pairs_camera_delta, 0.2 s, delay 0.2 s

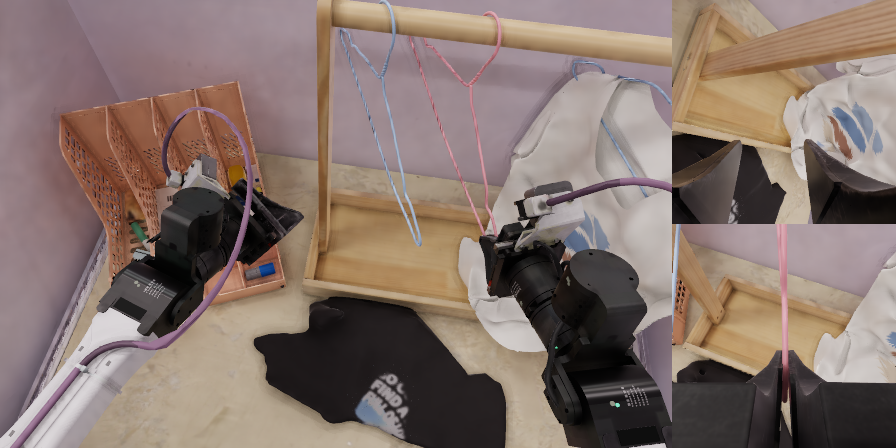R 207 21 615, -20 -67 71, 98 -18 10, 4. L -82 -2 708, 42 -45 79, 63 -48 -60, 49. Camera 912, 1 -47 -88

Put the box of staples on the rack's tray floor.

R: position x=+2 y=+6 z=-9 rotation rx=+0.8 ry=-0.1 rz=+0.7 grip=+33 | L: position x=-70 y=+20 z=+30 rotation rx=-7.6 ry=-21.6 rz=+7.0 grip=+1
